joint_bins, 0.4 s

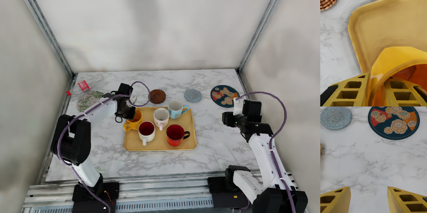R joints -8 51 41 -35 -5 -6, 276 -331 161, 69 -2 -72, -3 -100 0, 39. L joints -21 98 68 -41 -2 -3, 354 167 80, 31 -10 -94, -31 -95 0, 9. Camera -166 36 897, 57 -4 -82, -5 -100 1

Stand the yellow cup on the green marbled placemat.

128 128 128 128 128 128 105 128 124 144 108 128 128 0
